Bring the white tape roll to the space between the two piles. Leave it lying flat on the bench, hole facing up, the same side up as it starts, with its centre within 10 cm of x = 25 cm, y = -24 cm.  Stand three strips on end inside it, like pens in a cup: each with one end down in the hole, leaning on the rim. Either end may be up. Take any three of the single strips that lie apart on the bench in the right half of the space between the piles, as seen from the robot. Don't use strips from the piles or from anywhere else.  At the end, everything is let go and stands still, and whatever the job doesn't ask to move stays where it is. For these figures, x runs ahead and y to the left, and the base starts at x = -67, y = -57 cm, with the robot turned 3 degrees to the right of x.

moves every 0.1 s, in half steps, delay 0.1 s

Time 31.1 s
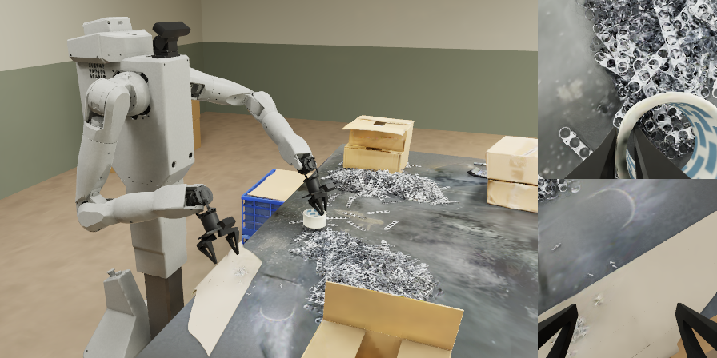C520 R467691594542579455426501432090e345676652 L560701703533584457421499438015e488611809 E500533

L528502562499492498490
L529504570500490500490
L524504557502492499490
L525504559502492499490
L526502561500492500490
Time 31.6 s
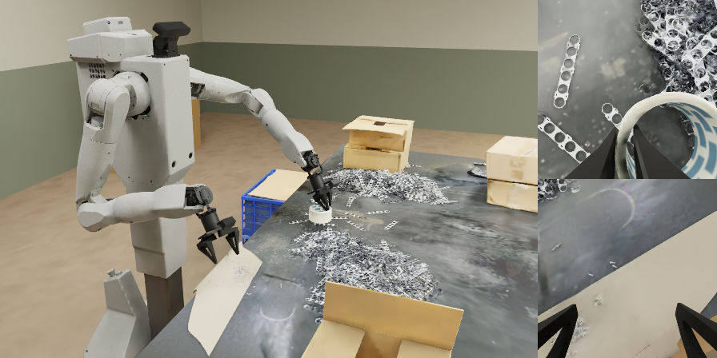C520 R467691594542579455426501432090e345676652 L566702717536584459426499433015e485609815 E500533

L529504570500492500490
L524504557502492499490
L526504561502492499490
L526504561500492500490
L529504570500490500490
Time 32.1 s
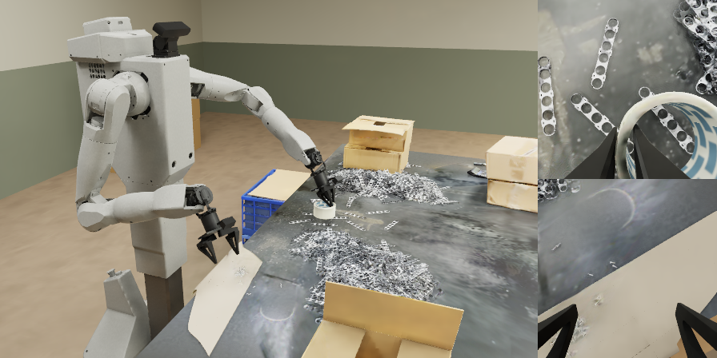C520 R467691594542579455426501432090e345676652 L571703729538584461429499429015e483607819 E500533

L524502557502492499490
L523502560502492499490
L526502561500492500490
L528504566500492500490
L525502559502492499490
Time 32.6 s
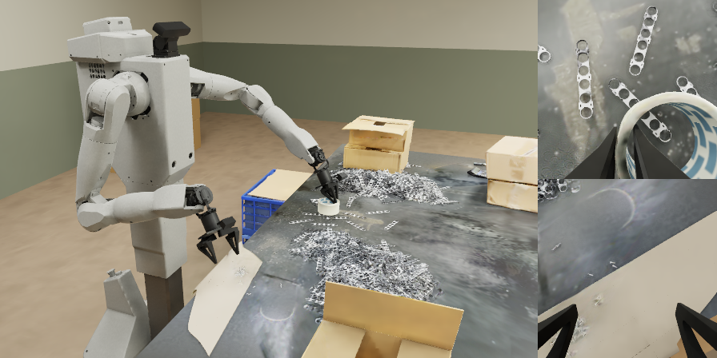C520 R467691594542579455426501432090e345676652 L578705744540584463435498424015e481606821 E500533

L519502551502494499490
L516502539500496500490
L515502535499496498490
L513502531
L508502529500496500490
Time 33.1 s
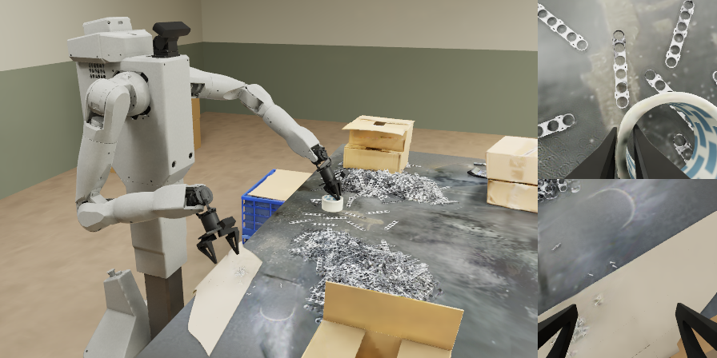C520 R467691594542579455426501432090e345676652 L582705753542584465438499422015e480605823 E500533

L507502523
L506500519
L508500518502498499490
L508500518
L506500519502498499490
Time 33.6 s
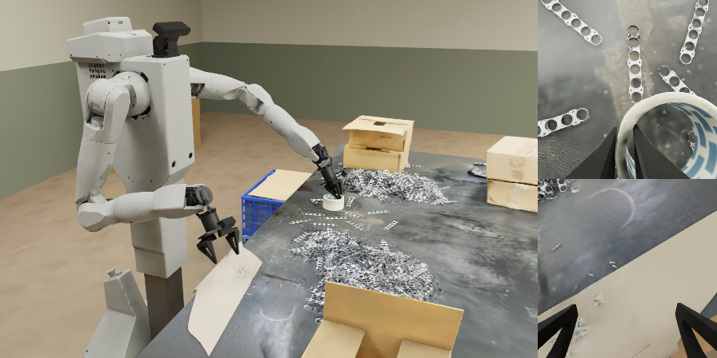C520 R467691594542579455426501432090e345676652 L584706757543584466439499421015e479605823 E500533

L504500514
L501500508
L500500506
L500500504
L500500504
L500498504
L500498504
hold
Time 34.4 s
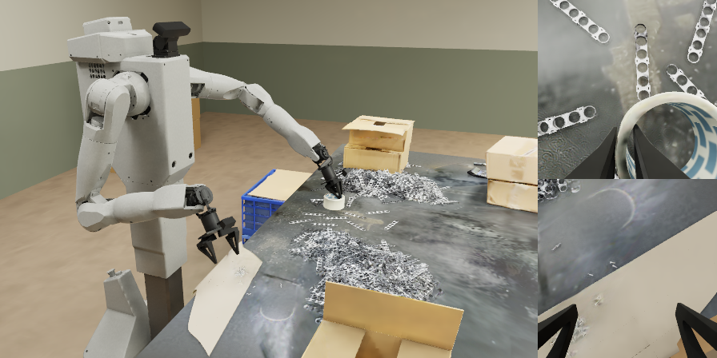C520 R467691594542579455426501432090e345676652 L584706759543584467440499420015e479605823 E500533

hold
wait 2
L494510500
L489520500
L487524501
L489520500
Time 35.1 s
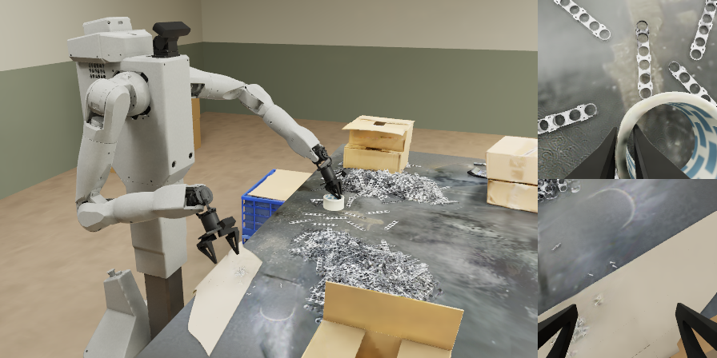C520 R467691594542579455426501432090e345676652 L583708760544584467440499420015e479605823 E500533

L495514498
L499512492
L498514490
L498510490
L499510492
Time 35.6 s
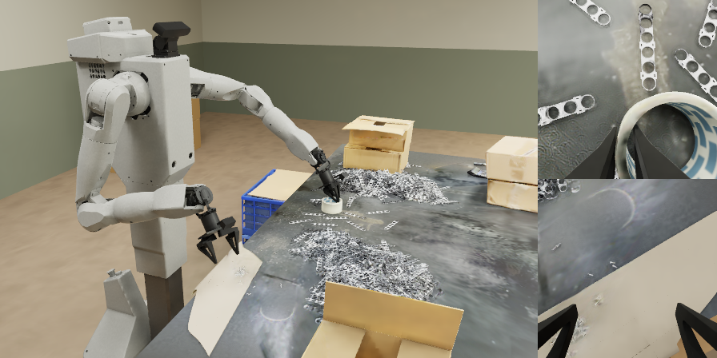C520 R467691594542579455426501432090e345676652 L583711761544584467440500420015e479607823 E500533

L497512493
L499508492
L496506491
L496506491
L496506491
L494506492
L494506492
L494504492
L495506493
L495506493
L495504493
L493504494
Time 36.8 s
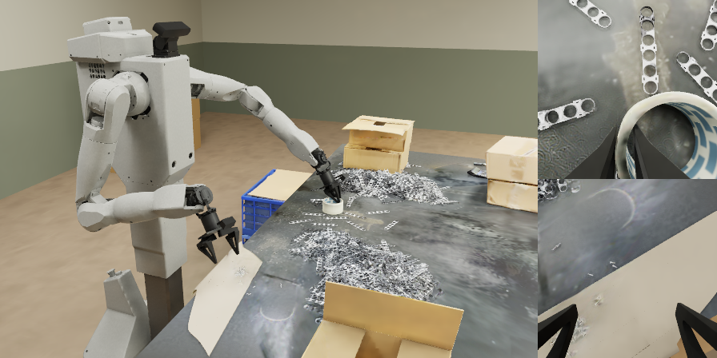C520 R467691594542579455426501432090e345676652 L583712761544583467440500420015e479607822 E500533

L493504494
L495504498
L495504498
L495504498
L495504498
L495504498
L495504498
L495504498
L495504498
L495504498
L495504498
L495504498499500503520
L495504498499500503520
L494504496501500502517
hold
L504490505
L507490506
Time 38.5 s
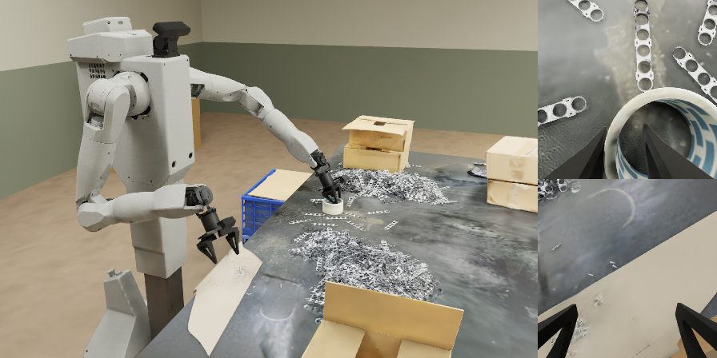C520 R467691594542579455426501432090e345676652 L582714759543584467440499420032e479607822 E500533

L506492504
L503464503
L501436502
L506398504
L515370509
L533380491
L545404472502498499500
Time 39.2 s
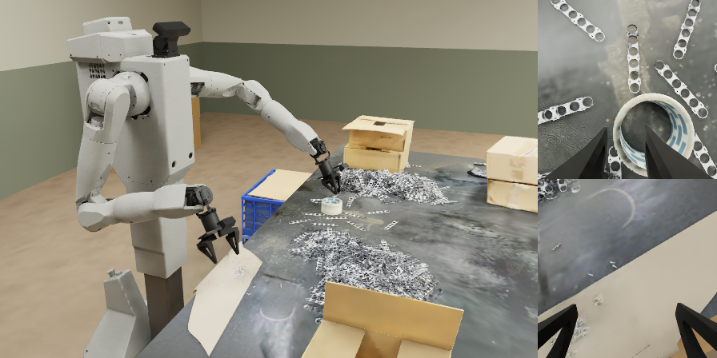C520 R467691594542579455426501432090e345676652 L581697759542585467440499420032e477601827 E500533

L553450450503498503505
L552480428502500504505
L555496423502500504500
L535496444
L536504452501500502500
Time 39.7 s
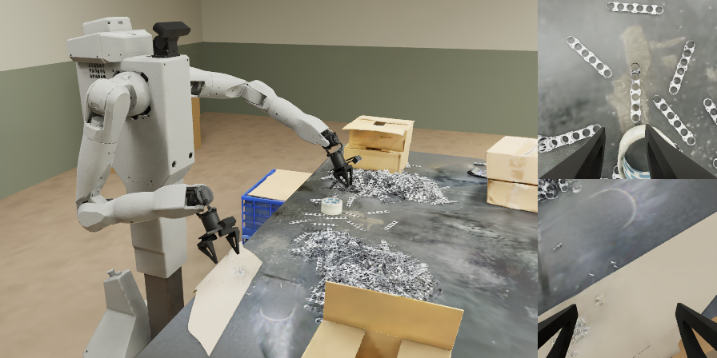C520 R467691594542579455427501432090e345676652 L593688747540587470442499419036e485602817 E500533

L546510455502498504500
L558516452503498503500
L535510449
L521528457501502502500
L517552473
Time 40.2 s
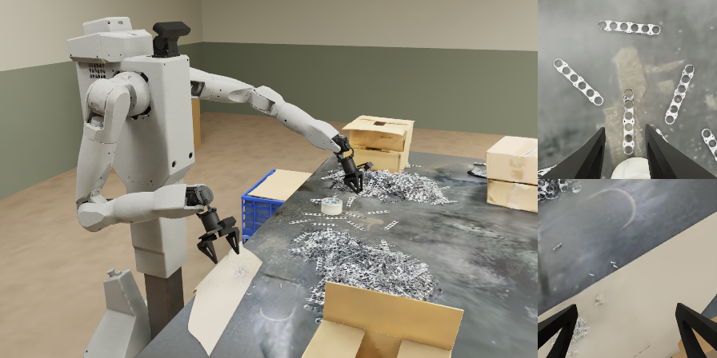C520 R467691594542579455427501432090e345676652 L602692737537588470442497419036e493607804 E500533

L522564491
L509548485
L501546487
L502540488e509512470
L505536496503500501500
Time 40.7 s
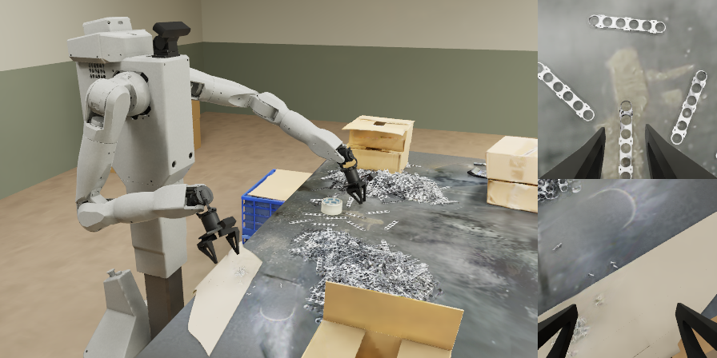C520 R467691594542579455427501432090e345676652 L605703736537589472443498418036e496611796 E500533

L504526494
L507514491
L502514490
L502514495
L503514497
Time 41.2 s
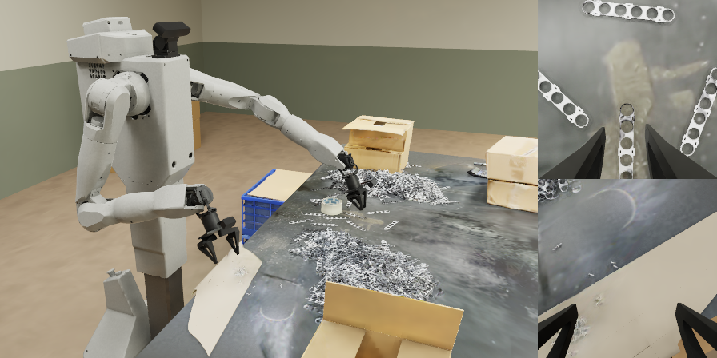C520 R467691594542579455427501432090e345676652 L606710736537589473443498418036e497614791 E500533

L499516498
L498518496
L498512496
L500506496
hold
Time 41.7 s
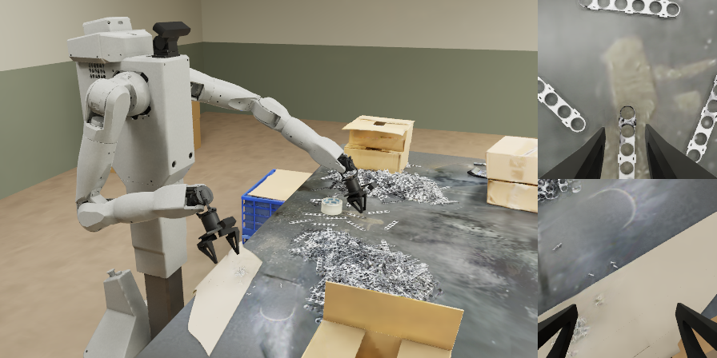C520 R467691594542579455427501432090e345676652 L606713736537589473443498418036e497615789 E500533

hold
hold
hold
L500508496500502500505
L502514490500502500505
L501518491
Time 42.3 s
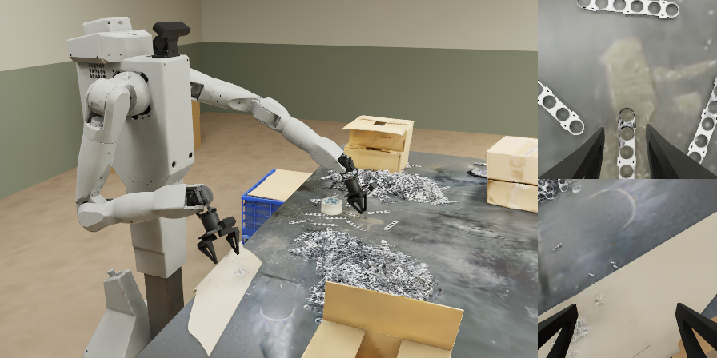C520 R467691594542579455427501432090e345676652 L606714735537589473443499418038e497616788 E500533

L500518489
L500512494
L499508498
L499508503
L500508504
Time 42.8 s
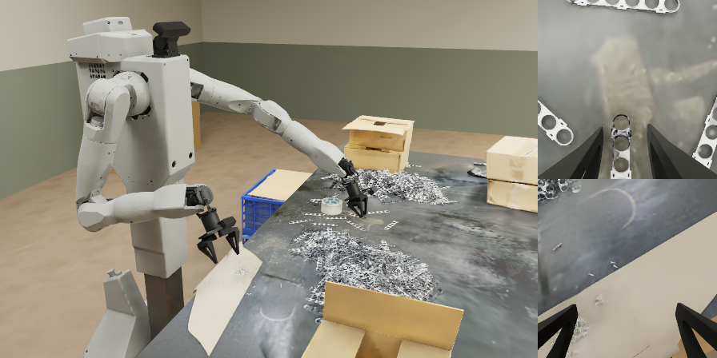C520 R467691594542579455427501432090e345676652 L606717734537589473442498418039e497618784 E500533

L499508503
L499508498
L499508498e495512493
L499508498e493512494
L496508500
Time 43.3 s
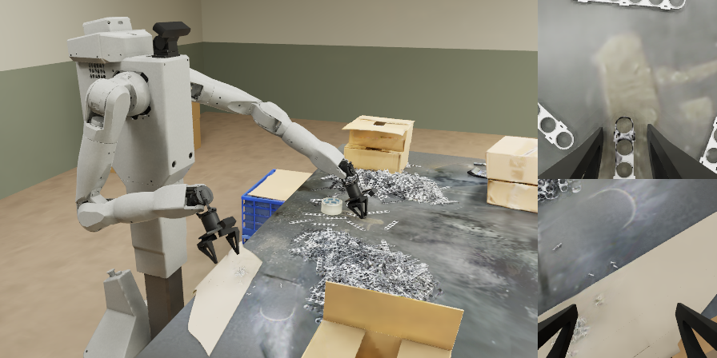C520 R467691594542579455427501432090e345676652 L607719734537589472442499418039e497619783 E500533

L494506502
L496502502
L496502502
L497504503
hold
L496502502
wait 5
L498504501
L498506501
L497506499500500500460
L497506499502500499460
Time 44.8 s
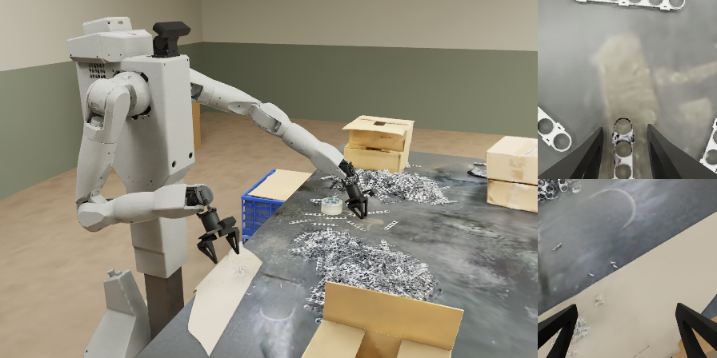C520 R467691594542579455427501432090e345676652 L608719734538589473443499418032e497620782 E500533

L492504492499502503474
L488504488497502503484
L488504486497502503484
L488504488499502503484
L491486489
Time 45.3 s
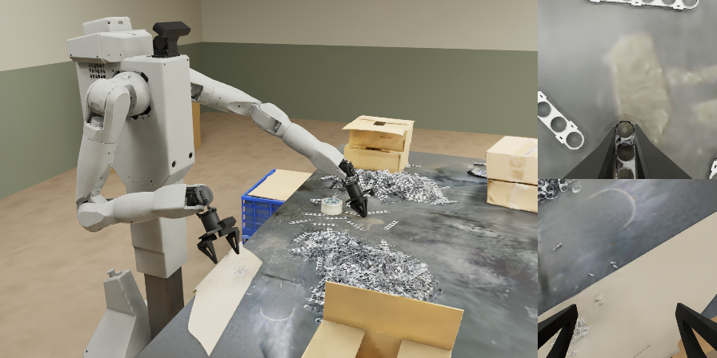C520 R467691594542579455427501432090e345676652 L608719736539588474443501418016e496620783 E500533

L491468489
L500500500500500500490 B500500500
L500500500500500500490
L510494509504498494490
L528510521506496489490
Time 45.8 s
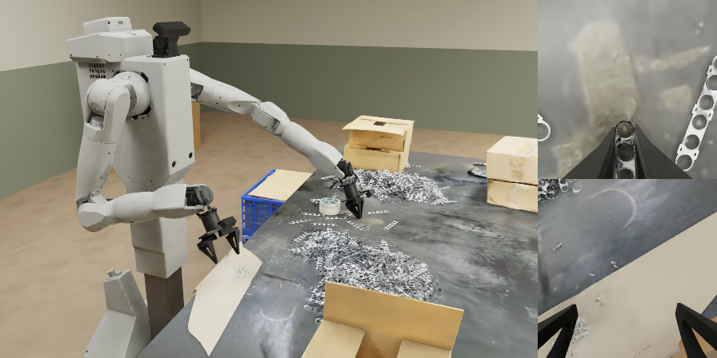C520 R467691594542579455427501432090e345676652 L601719731531590470441494420016e496619785 E500533

L541518535509494485490
L540518540512494482490
L581530570519488468490
L558526573522490474490
L602544605530484457490
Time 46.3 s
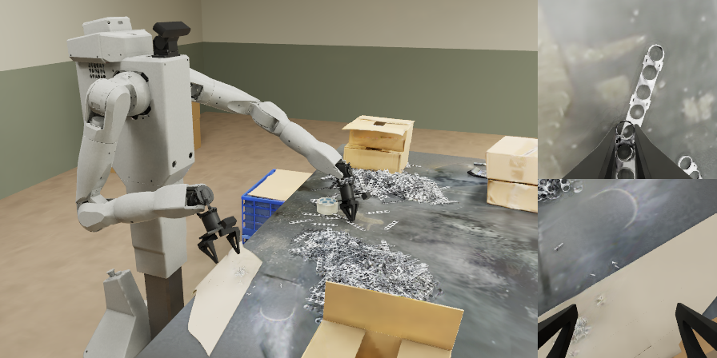C520 R467691594542579456427501432090e345676652 L597719723523589462439483423016e496619786 E500533

L562530583522488476490e498516479
L591538610533484460490e498516479
L618542624539482447490e499520470
L600532623536484457490e499512481
L658552673551476436490e499518472
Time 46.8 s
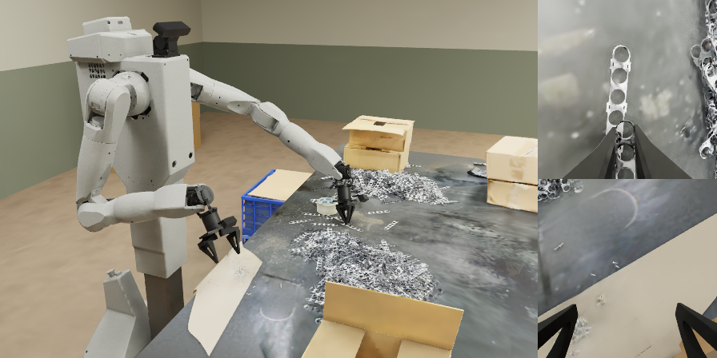C520 R468691594542579456427501432090e345676652 L588718714511588453439469428016e496620785 E500533

L609532645541480457490e498512484
L629542672553478444490e495512493
L646544682557476438490e495512489
L500500500500500500490 B500500500
L500500500500500500490
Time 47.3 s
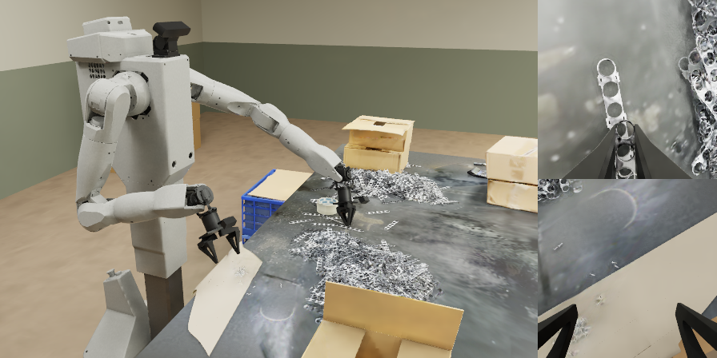C520 R467691594542579456427501432090e345676652 L588718711511587451438468429016e496621783 E500533

L491490489
L516490502503498492490
L517492504501498493490
L517490504
L518490506
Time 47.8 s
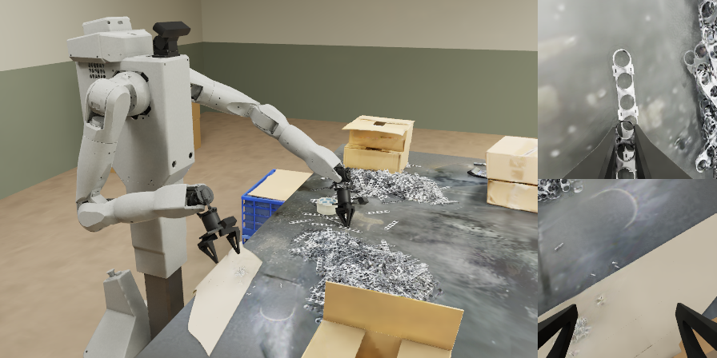C520 R467691594542579456427501432090e345676652 L584718709507586450439465429016e495622783 E500533

L518492506
L515492505
L514492503
L512492504
L506492504
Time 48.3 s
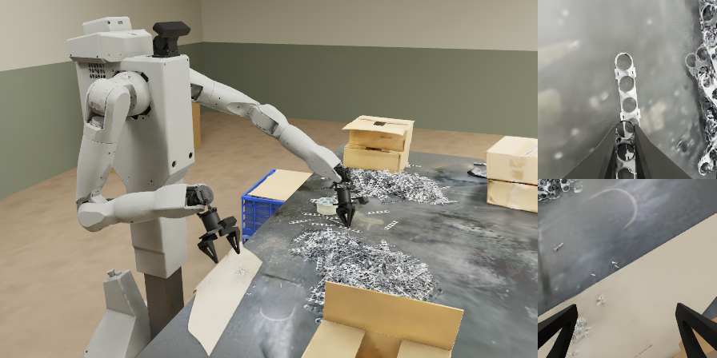C520 R467691594542579456427501432090e345676652 L585718709509586450438466429016e495622783 E500533

L506494504
L505474502
L503454501501500497490
L503448501503496486490
L513448510504490472490
L505460511505490470490
